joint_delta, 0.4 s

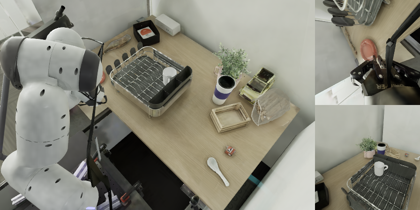R joints 14 32 35 -135 -155 144 57, 367 447 244, 58 49 -65, -50 -41 -76, 16. Camera 134 -315 1168, 38 37 -85, 70 -72 0

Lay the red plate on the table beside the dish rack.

R512547487529489471493501
